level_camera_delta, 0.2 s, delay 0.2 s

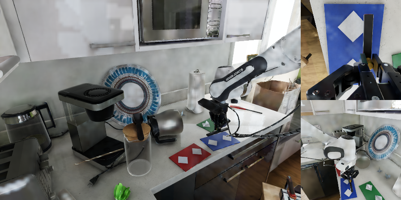R 354 509 792, 1 100 0, -36 1 93, 16. Camera 576, -1 38 92, 100 3 0

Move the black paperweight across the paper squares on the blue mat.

R501520496500503501484
